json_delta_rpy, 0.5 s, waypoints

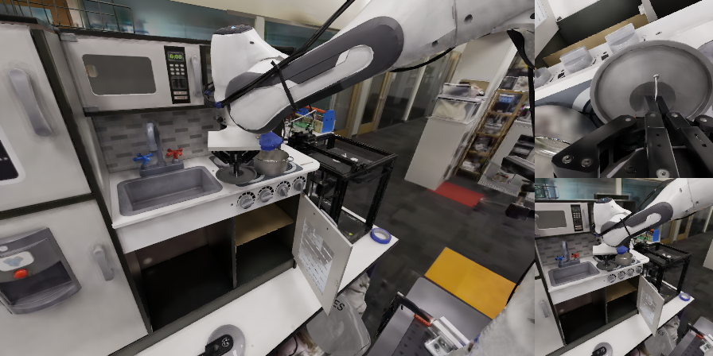R 643 156 573, 26 -16 -95, 52 86 0, 3. Camera 154 464 859, 66 -58 -48, -64 -77 5

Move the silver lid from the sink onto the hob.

{"arm": {"position": {"x": -3.6, "y": -16.7, "z": -15.5}, "rotation": {"roll": -0.5, "pitch": -0.2, "yaw": -3.5}, "grip": 0.00}}
